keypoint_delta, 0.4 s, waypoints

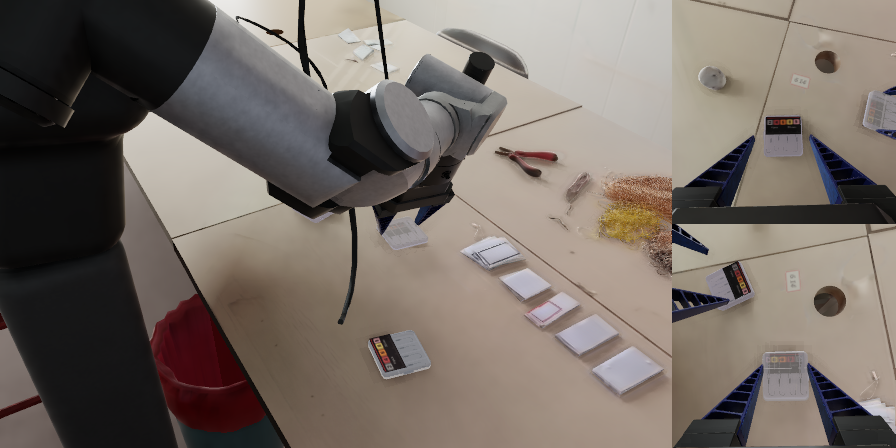R 106 593 791, -20 91 37, 92 4 40, 64. L -38 584 875, 40 82 40, 71 0 -70, 82. Camera 623, 0 60 80, 100 0 0

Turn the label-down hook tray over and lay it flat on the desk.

R506482490479468534460497500 L500500500503500496497500503
